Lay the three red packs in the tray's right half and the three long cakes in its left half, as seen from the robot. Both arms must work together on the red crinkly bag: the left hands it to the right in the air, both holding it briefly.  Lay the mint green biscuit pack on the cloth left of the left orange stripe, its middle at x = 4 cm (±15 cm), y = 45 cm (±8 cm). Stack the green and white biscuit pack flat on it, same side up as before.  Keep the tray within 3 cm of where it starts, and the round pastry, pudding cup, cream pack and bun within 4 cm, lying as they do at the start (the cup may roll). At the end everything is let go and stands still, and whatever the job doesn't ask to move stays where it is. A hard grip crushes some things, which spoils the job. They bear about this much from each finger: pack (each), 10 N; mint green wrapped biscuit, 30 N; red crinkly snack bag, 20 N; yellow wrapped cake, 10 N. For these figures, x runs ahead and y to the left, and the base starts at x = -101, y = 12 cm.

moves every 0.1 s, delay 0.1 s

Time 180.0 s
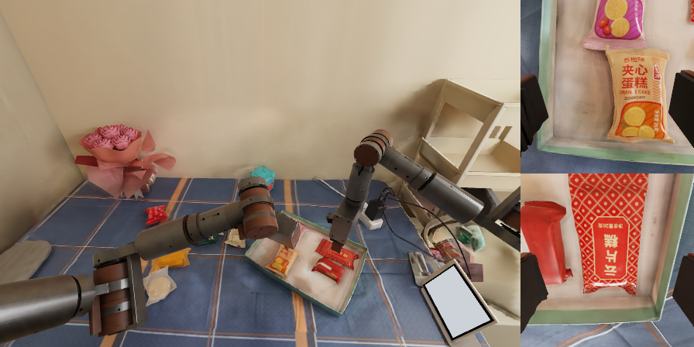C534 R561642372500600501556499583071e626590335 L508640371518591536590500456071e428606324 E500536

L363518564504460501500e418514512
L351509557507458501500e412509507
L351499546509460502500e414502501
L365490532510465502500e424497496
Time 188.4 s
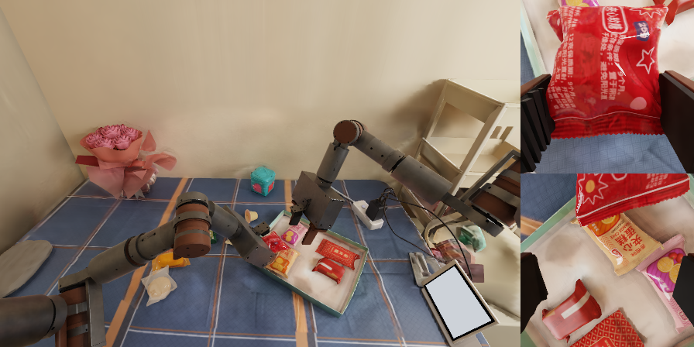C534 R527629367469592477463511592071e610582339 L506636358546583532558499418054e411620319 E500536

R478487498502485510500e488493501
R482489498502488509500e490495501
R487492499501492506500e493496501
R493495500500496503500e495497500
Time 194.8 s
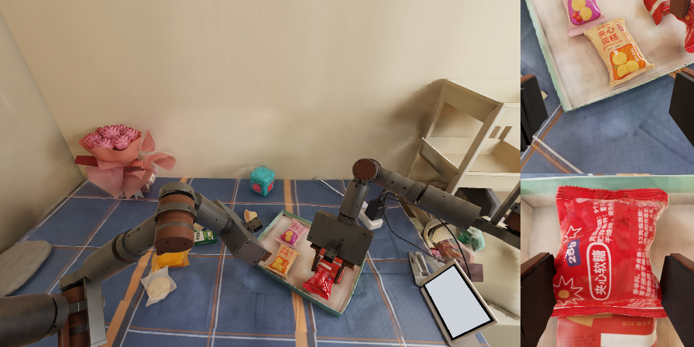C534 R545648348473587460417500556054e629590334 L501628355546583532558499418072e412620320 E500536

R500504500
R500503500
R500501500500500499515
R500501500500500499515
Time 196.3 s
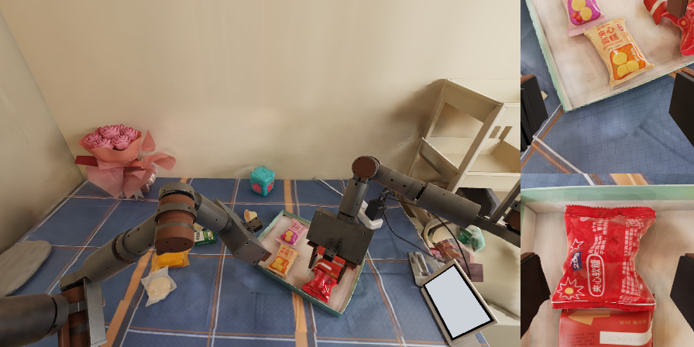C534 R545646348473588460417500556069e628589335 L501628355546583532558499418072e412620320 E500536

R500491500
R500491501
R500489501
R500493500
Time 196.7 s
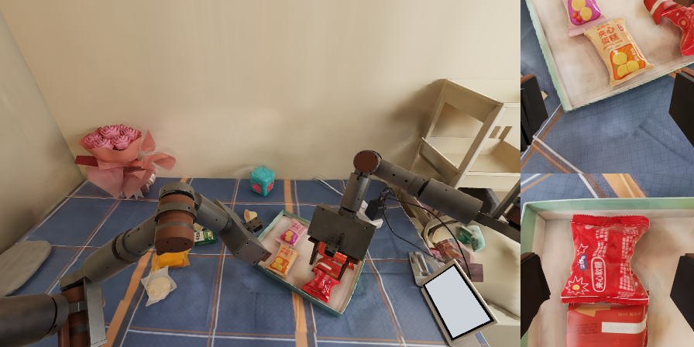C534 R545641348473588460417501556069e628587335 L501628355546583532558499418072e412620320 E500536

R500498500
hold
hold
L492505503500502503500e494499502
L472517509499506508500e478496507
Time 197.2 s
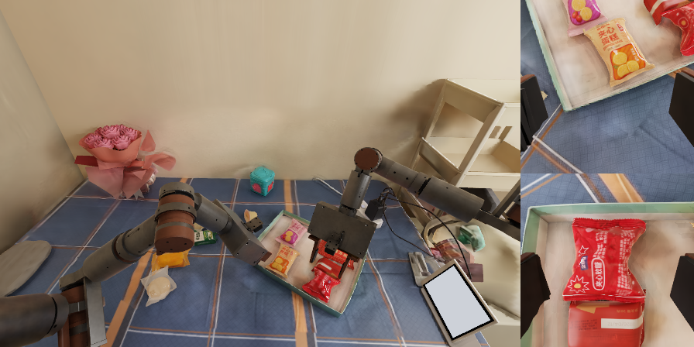C534 R545640348473588460417500556069e628586336 L501629355546583531557499418072e410619320 E500536

L446528516497510513500e458492512
L424531520495513517500e442487514
L411527520494514517500e435481513
L409518516493514514500e433477509
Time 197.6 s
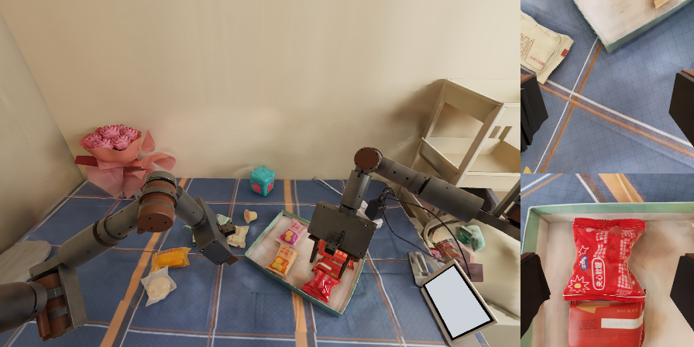C534 R545640348473588460417500556069e628586336 L476640360533593519541504409072e393615324 E500536

L416509511492512511500e439475505
L433501507494509508500e453477502
L458498504497506504500e471485500
L484498502e489494500
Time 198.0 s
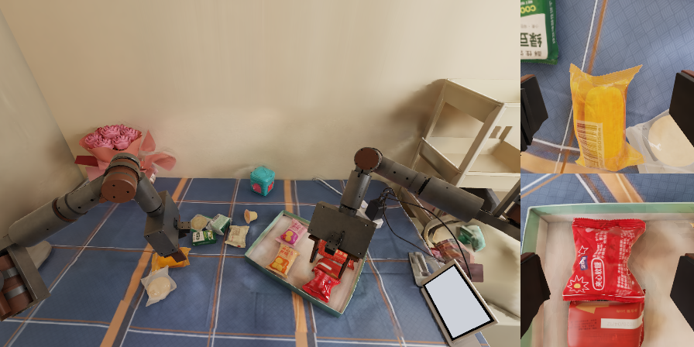C534 R545640348473588460417500556069e628586336 L445643364521598505524500403072e371607326 E500536

L497500501
hold
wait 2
L503503500499501500495
L505508501499501500495
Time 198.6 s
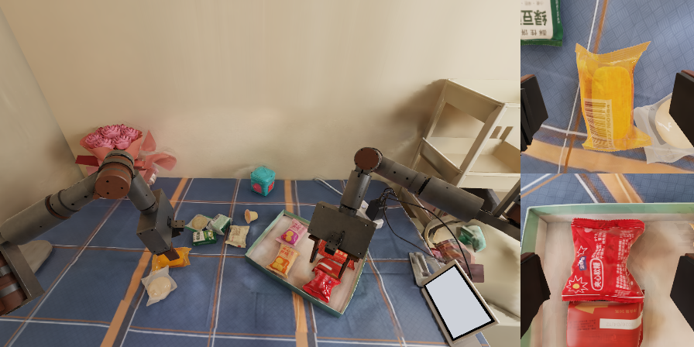C534 R545640348473588460417500556069e628586336 L443643364520598504523500403071e368606326 E500536

L503510501
L500511500
L500511499
L500510499
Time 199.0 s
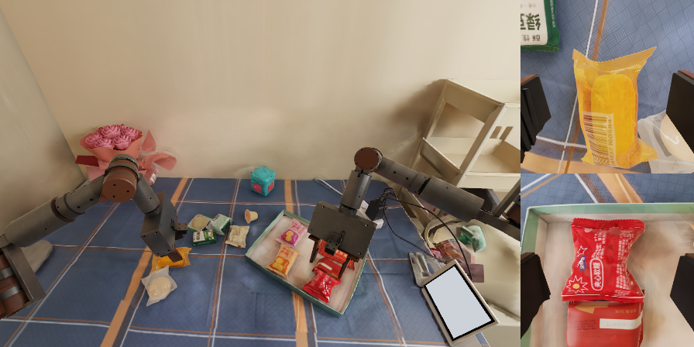C534 R545640348473588460417500556069e628586336 L444646365521598504523499403068e369607325 E500536

L500508500
L499506500
L499504500
L500504500
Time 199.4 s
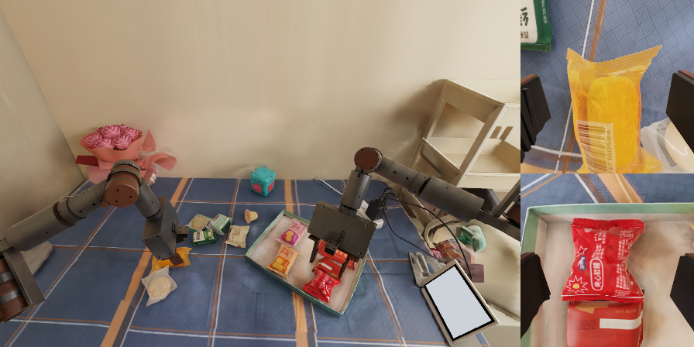C534 R545640348473588460417500556069e628586336 L444649365521598504523499403068e369608324 E500536

L500502500500500500482
L500501500500500500482
L500500500500500500493
hold
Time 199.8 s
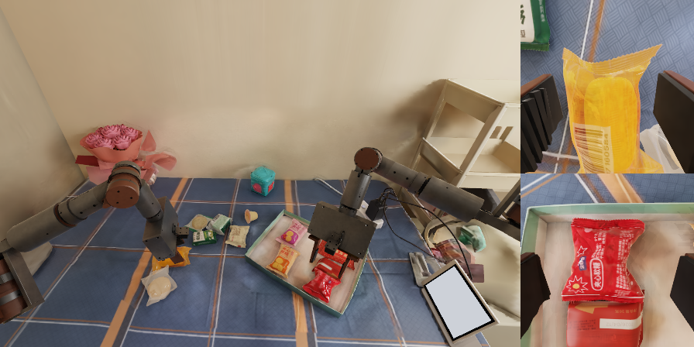C534 R545640348473588460417500556069e628586336 L444650365521598504523499403053e368608324 E500536

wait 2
L500495500
L500490500
L500488500
L500486500
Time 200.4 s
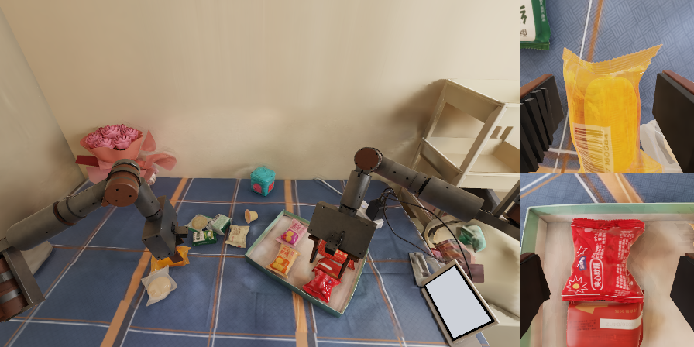C534 R545640348473588460417500556069e628586336 L444648364520598503522499403052e369608325 E500536

L500485500
L500490501
L501490501
L500487500
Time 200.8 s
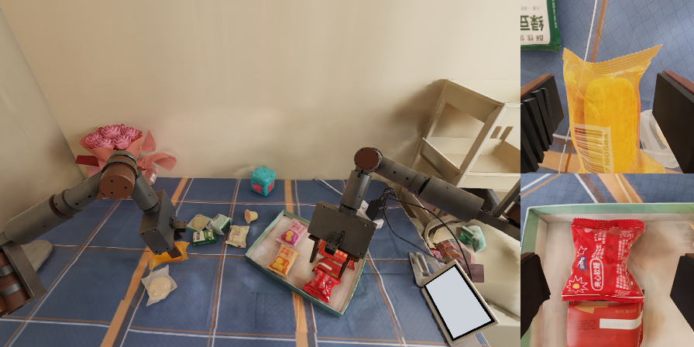C534 R545640348473588460417500556069e628586336 L444643364520598504522499403052e369605326 E500536

L500486500
L500490501
L501490501
L500487500
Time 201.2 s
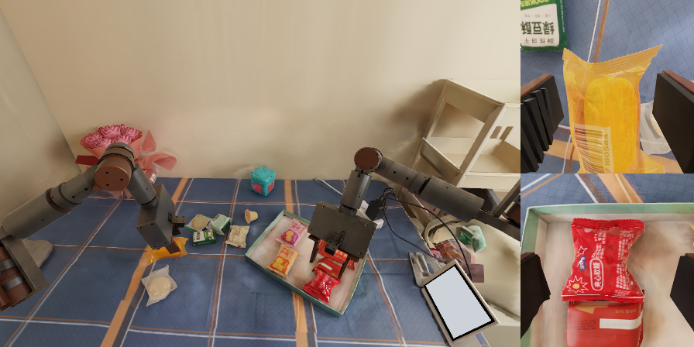C534 R545640348473588460417500556069e628586336 L444638364520598504522499403052e369603328 E500536

L500487500
L501493501
L501498501
hold
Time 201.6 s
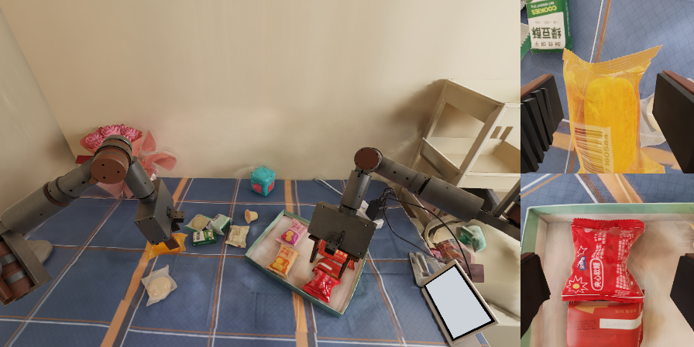C534 R545640348473588460417500556069e628586336 L444635364520598504522499403052e370601329 E500536

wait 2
L504501502500499500500e504500501
L516503507499494500500e516500504
L533506514497488499500e531500508
L549508518497483498500e545499510
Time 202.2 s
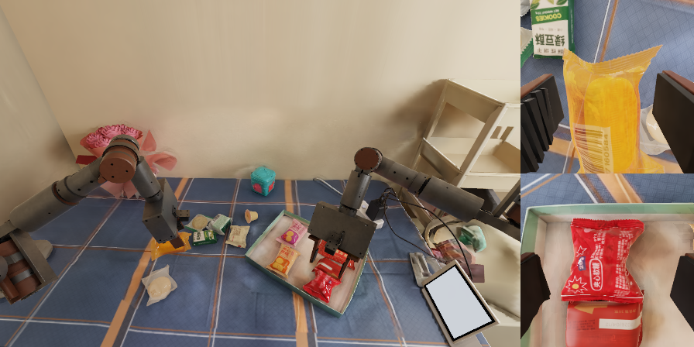C534 R545640348473588460417500556069e628586336 L448636367520598504529498404052e376601331 E500536

L560508518497480499500e556497510
L567508516497479500500e564493508
L571506514499479500500e568488505
L571503509500480501500e568485500
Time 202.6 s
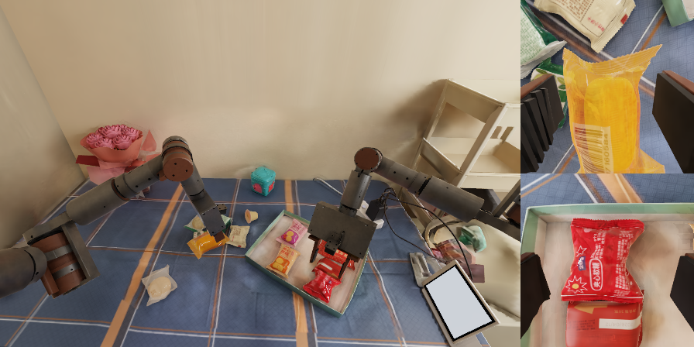C534 R545640348473588460417500556069e628586336 L474639375520598506558493419052e399599334 E500536

L567501504501481502500e567482496
L560498501502483502500e560480493
L549496499503486502500e550481491
L536496498503490502500e537485491
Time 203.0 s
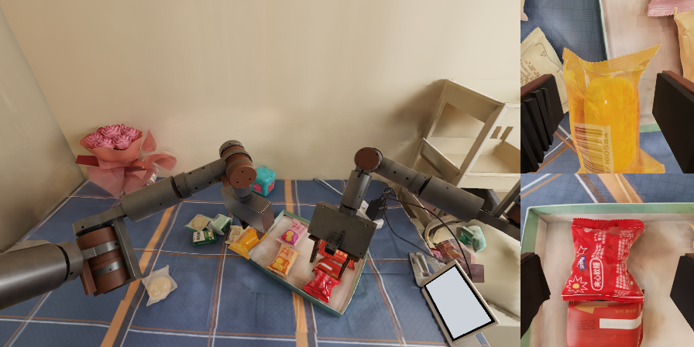C534 R545640348473588460417500556069e628586336 L500640377514598513578497438052e424592333 E500536

L521497498502494501500e522491494
L508498498e508497498
L502499499
hold
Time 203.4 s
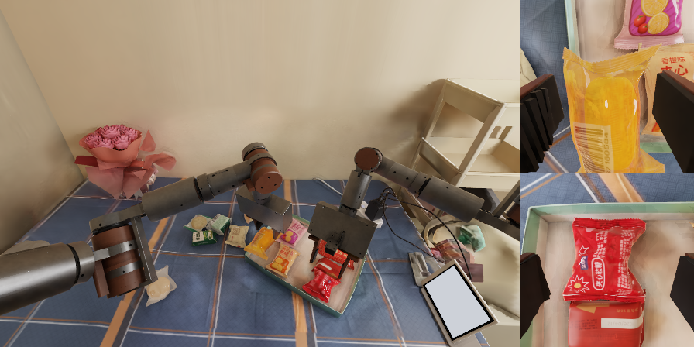C534 R545640348473588460417500556069e628586336 L508639377512598516583499444052e433589331 E500536

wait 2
L500505500
L499510501501501500500
L499513500
L499514500
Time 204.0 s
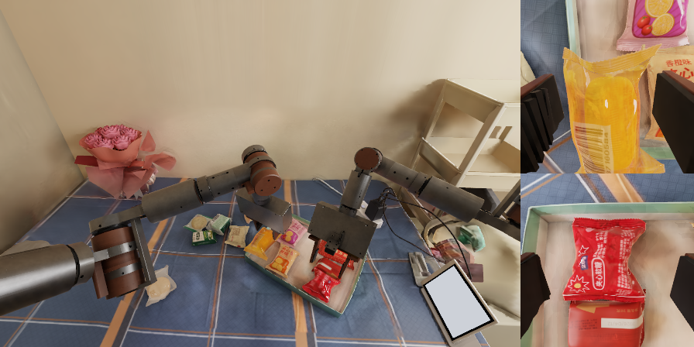C534 R545640348473588460417500556069e628586336 L507641377512598517583500444052e432590331 E500536

L500513500
L500512500
L499510500
L500507500
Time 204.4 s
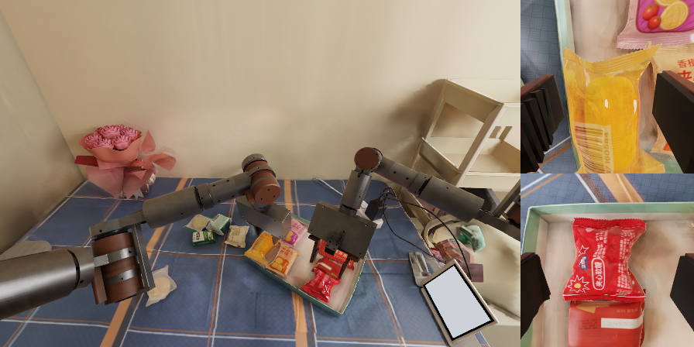C534 R545640348473588460417500556069e628586336 L508646377513598518583500444052e432592330 E500536

L500505500
L500504499
L500502500500500500509
L500501500500500500509
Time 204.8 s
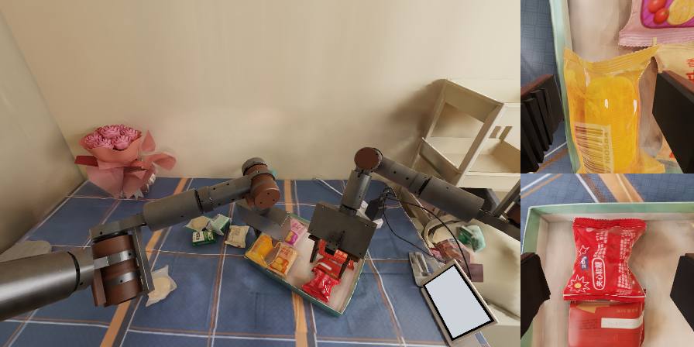C534 R545640348473588460417500556069e628586336 L507648377512598517583500444055e432593330 E500536

hold
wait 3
L500497500
L500494500
L500490500
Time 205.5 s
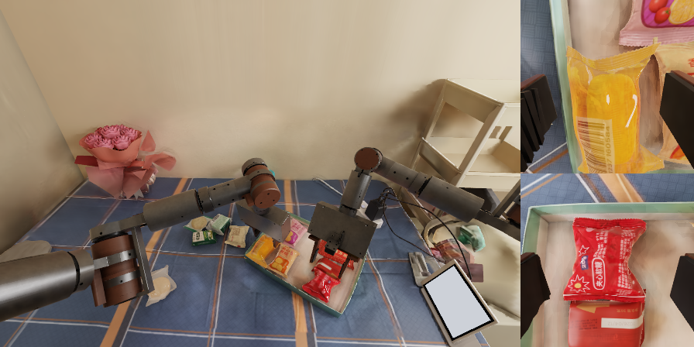C534 R545640348473588460417500556069e628586336 L507648377512598517583500444061e432593330 E500536

L500486500
L500491500
L500491500
L500488500
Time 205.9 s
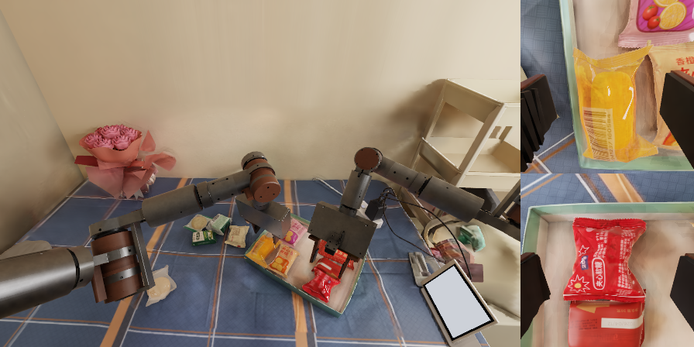C534 R545640348473588460417500556069e628586336 L507644377512598517583500443061e432591330 E500536

L501490501
L501491501
L500489500
L500493500
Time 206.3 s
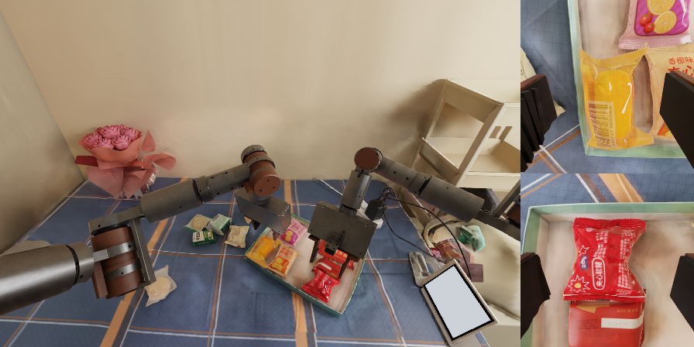C534 R545640348473588460417500556069e628586336 L507640377512598517583500444061e432589331 E500536

L500498500
hold
hold
L493501503498495500500e499501500
L473504510495482500500e493507500
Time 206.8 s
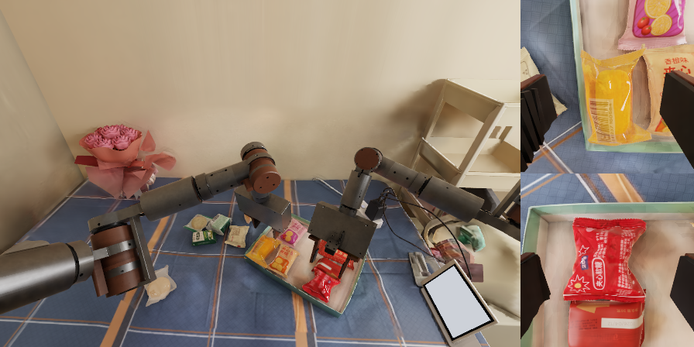C534 R545640348473588460417500556069e628586336 L507638377512598517583499445061e432589331 E500536

L449509516491469501500e485515500
L433514517488461502500e480519500
L430516512488459502500e478520499
L438515506490464502500e480519498
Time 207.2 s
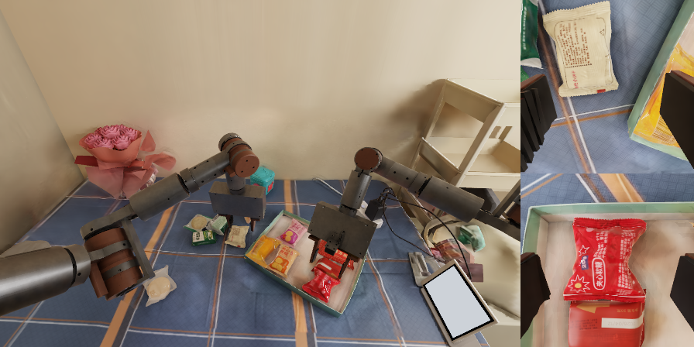C534 R545640348473588460417500556069e628586336 L484642383504600507599497490061e426594331 E500536

L460511502493477502500e487513498
L485505501497492501500e495505499
L497501500
hold
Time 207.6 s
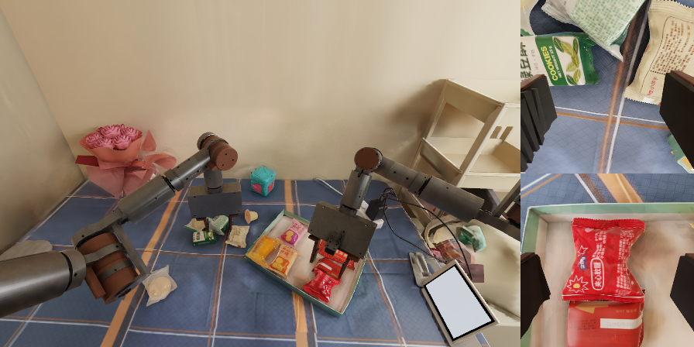C534 R545640348473588460417500556069e628586336 L470645384500600500598500518061e422598331 E500536

hold
hold
L500500500500500500460
L500500500500500500460
L500500500500500500465
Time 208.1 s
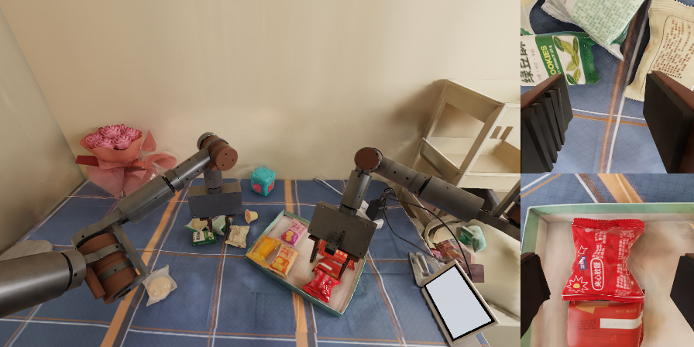C534 R545640348473588460417500556069e628586336 L470645384500600500598500518033e422598331 E500536

L500500500500500500481
L500500500500500500495
hold
hold
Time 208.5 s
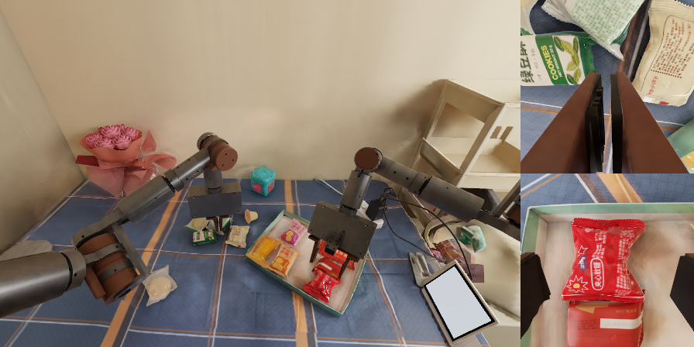C534 R545640348473588460417500556069e628586336 L470645384500600500598500518004e422598331 E500536

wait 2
L501506501
L502511503501499499500
L501514502
L500514500
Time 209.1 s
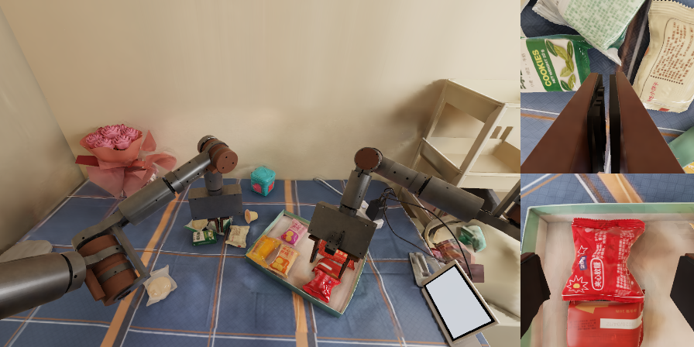C534 R545640348473588460417500556069e628586336 L471648385501600500598499518003e421599330 E500536

L500509499e493498503
L500509500e492497504
L498512501
L499511500
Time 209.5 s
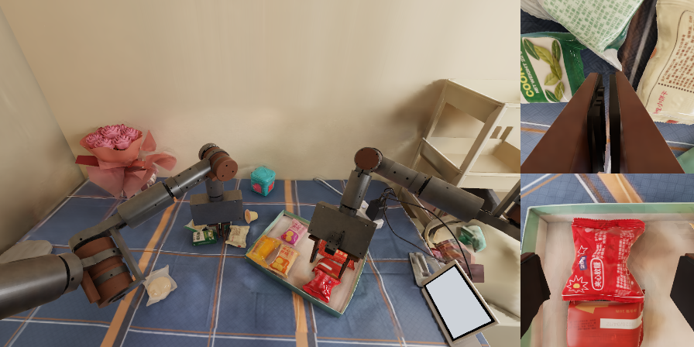C534 R545640348473588460417500556069e628586336 L471653385501600500598498518003e419600330 E500536

L500509499
L500506500
L500504500e496496504
L495502500e490497505
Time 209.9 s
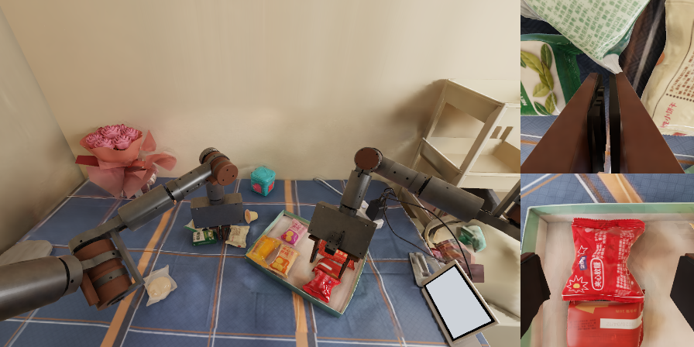C534 R545640348473588460417500556069e628586336 L471656384502600500598498519003e418601330 E500536

L488501501
L486500501
L487500501
L487501500
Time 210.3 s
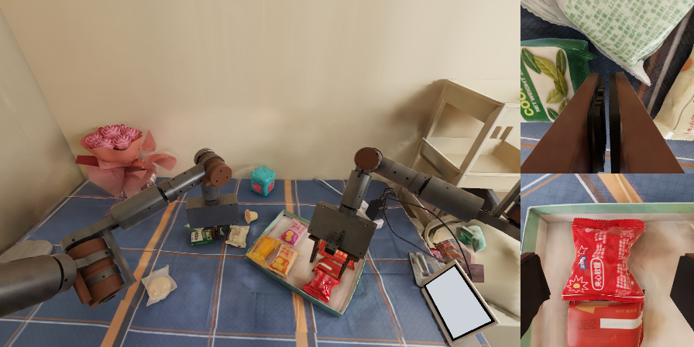C534 R545640348473588460417500556069e628586336 L467656385501600501598499519003e414602331 E500536

L487501500
L494498500
L502495501
L503491500
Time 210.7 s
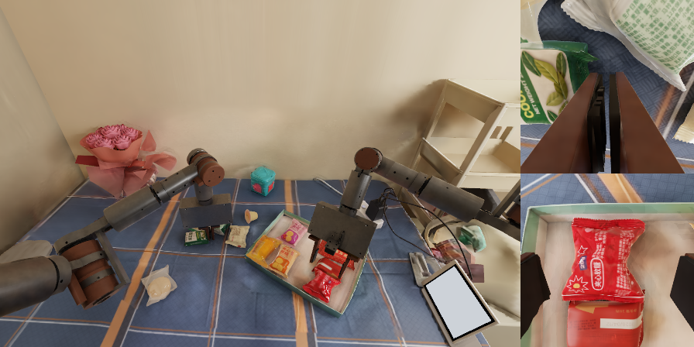C534 R545640348473588460417500556069e628586336 L463656385501600500598499519003e411603331 E500536

L501487500
L500489501e498491505
L500489501e498491505
L499487501
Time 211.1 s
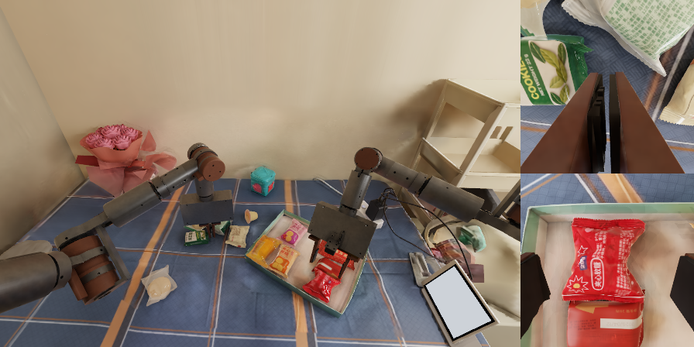C534 R545640348473588460417500556069e628586336 L464652384501600500598499518003e411601332 E500536

L500487500
L500487500500500500540
L501487500500500500540
L501492500500500500540
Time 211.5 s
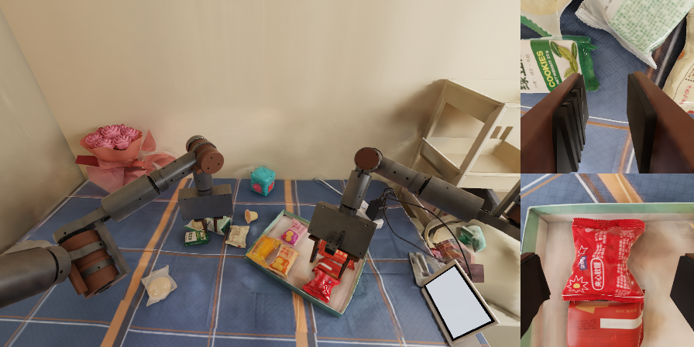C534 R545640348473588460417500556069e628586336 L463647384501600500598499518033e411598333 E500536

L500498501500500500530
L500500501500500500515
hold
hold
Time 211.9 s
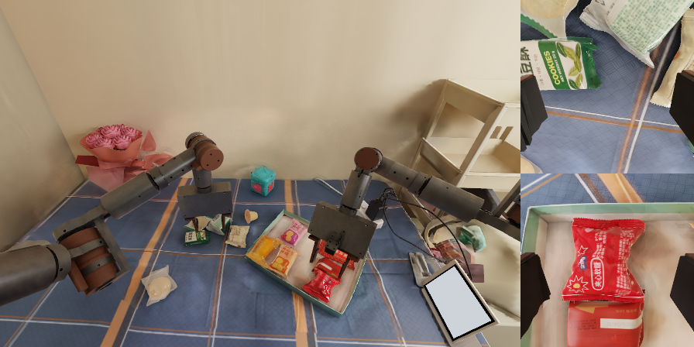C534 R545640348473588460417500556069e628586336 L463645385501600500598499519072e411597334 E500536

hold
L500499502500498500500e502499500
L502498507500491500500e506497500
L505498514501482499500e511494500
L506497519501476498500e515491500
